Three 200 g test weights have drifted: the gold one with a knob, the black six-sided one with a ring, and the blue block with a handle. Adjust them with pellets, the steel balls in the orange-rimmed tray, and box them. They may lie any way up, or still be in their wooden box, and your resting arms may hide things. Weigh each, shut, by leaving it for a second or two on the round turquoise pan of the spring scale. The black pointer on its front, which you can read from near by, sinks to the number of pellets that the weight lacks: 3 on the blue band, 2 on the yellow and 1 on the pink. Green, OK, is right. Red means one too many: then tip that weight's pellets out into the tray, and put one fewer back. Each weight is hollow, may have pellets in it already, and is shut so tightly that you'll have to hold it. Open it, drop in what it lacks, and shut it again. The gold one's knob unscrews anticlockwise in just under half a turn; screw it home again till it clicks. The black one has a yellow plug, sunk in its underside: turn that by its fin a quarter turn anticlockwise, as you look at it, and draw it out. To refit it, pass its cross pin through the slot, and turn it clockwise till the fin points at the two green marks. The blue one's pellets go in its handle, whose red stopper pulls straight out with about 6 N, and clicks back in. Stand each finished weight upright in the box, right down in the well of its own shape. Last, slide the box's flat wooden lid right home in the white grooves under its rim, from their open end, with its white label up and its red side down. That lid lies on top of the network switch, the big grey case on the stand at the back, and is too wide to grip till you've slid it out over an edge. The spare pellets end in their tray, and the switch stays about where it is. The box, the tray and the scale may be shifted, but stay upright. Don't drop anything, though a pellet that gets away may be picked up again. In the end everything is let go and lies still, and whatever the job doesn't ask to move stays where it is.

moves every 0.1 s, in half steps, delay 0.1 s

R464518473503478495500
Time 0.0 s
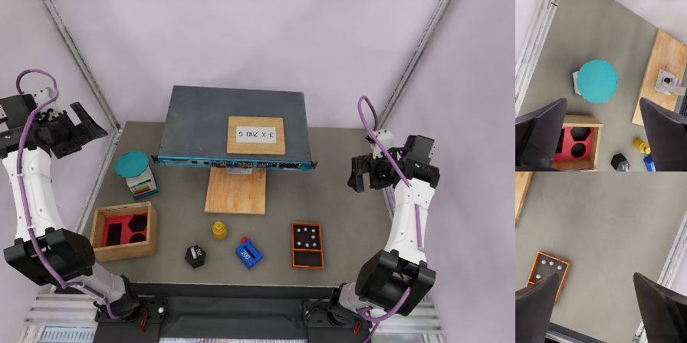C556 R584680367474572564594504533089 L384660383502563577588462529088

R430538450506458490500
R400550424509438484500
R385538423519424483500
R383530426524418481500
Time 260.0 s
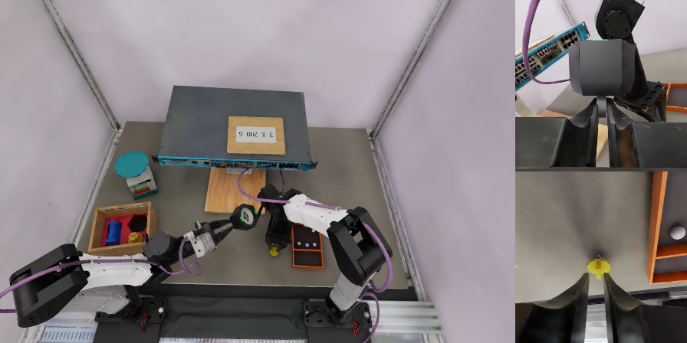C556 R520733330497600501596503473018 L492682331589477538545540420009

R501436498510500508500
R516438484510484506500
R528438470512470507500
R552452476519450506500
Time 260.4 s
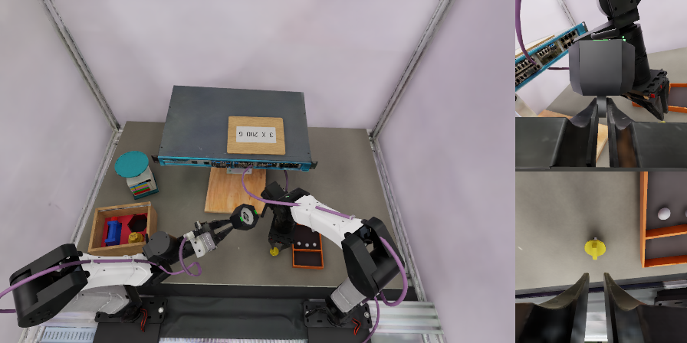C556 R522726328495600504597506475018 L492682331589477538545540420009

R573472483522436501500
R591498500526426494500
R599508520533422491500
R595526548537426491500
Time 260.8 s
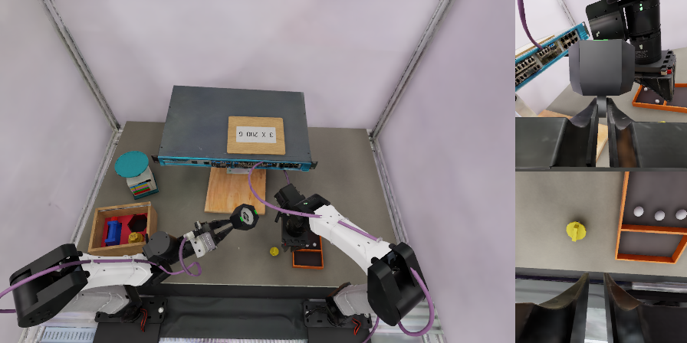C556 R532721325491599511600508502018 L492682331589477538545540420009

R586538573543430492500
R567550578538442494500
R548556575531452494500
R522536560524466497500
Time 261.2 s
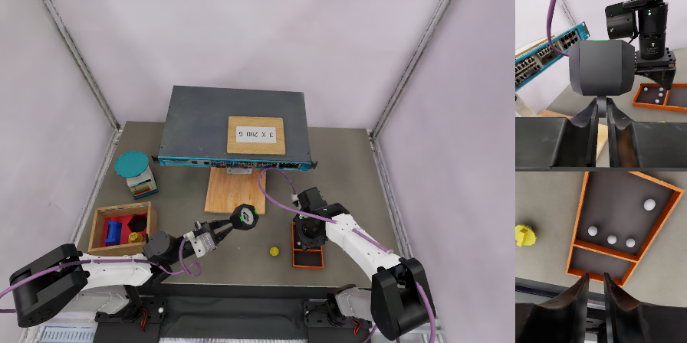C556 R546727330492598520596502528018 L492682331589477538545540420009

R503520548520476502500
R494504536517484503500
R494500527514492503500
R497500519510496503500
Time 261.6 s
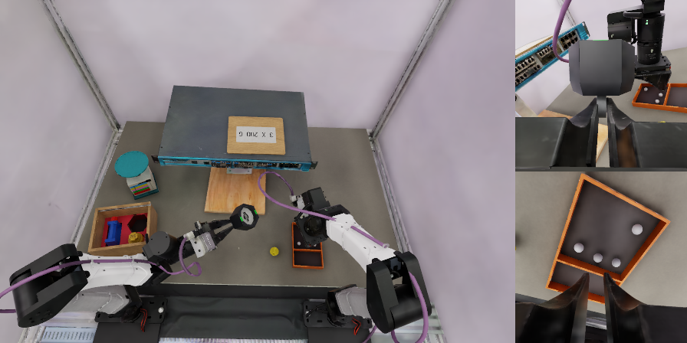C556 R548731335491597524592499539018 L492682331589477538545540420009

R496500516510498503500
R497500514508498502500
R497500510505500503500
R499498506
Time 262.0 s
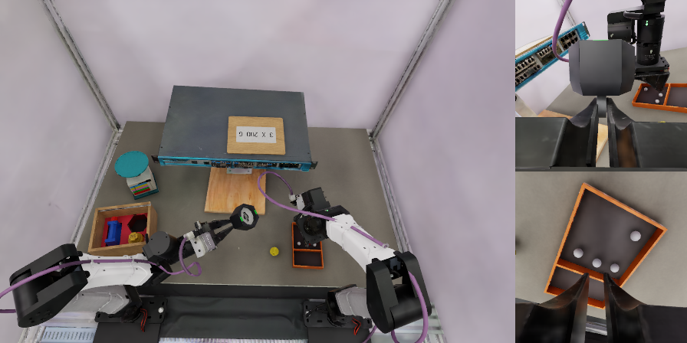C556 R548731336490596527591498541018 L492682331589477538545540420009

hold
hold
hold
hold
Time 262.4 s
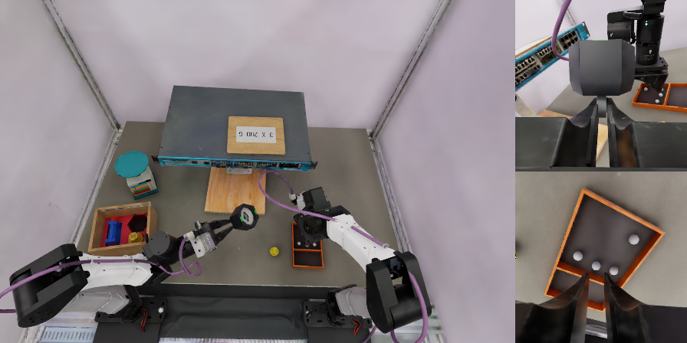C556 R548731337489595528591499540018 L492682331589477538545540420009

R501510498495500497500
R502520497489500496500
R502522497487500495500
R501526498485500494500
R500520504489500496500
R498516508490500497500
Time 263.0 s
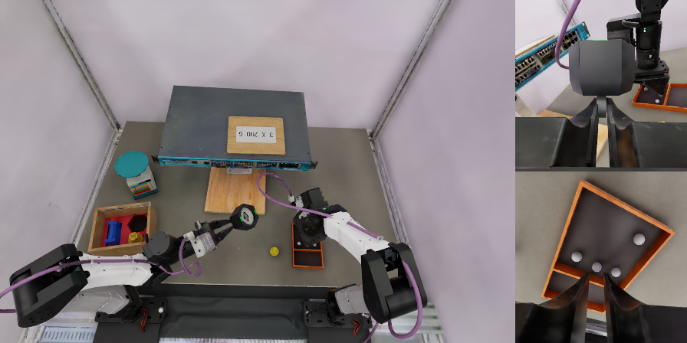C556 R548735336491597522591500541018 L492682331589477538545540420009

R498514512491500495500
R497510514493500496500
R498510512491500495500
R498506512493500496500
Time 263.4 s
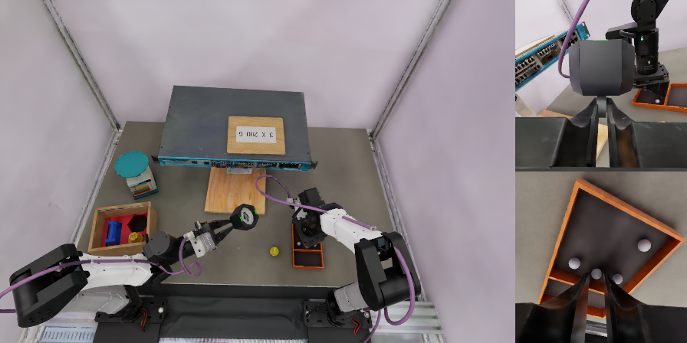C556 R548738335492598517591500541018 L492682331589477538545540420009

R498502512
R499498511
R499498511
R499498511
